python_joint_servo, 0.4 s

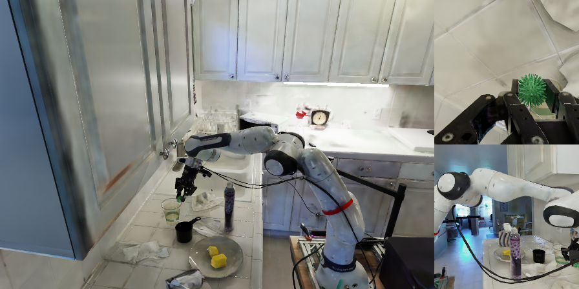R joints -18 35 -20 -82 47 113 -104, 679 -293 74, 34 37 -86, -76 66 -2, 28. Camera 473 861 820, 2 -93 -37, -100 -2 0
arm.servo_j([-0.307, 0.613, -0.341, -1.437, 0.813, 1.971, -1.808])
arm.gripper.move(0.028)

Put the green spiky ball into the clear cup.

arm.servo_j([-0.319, 0.606, -0.339, -1.425, 0.787, 1.926, -1.799])
arm.gripper.move(0.000)
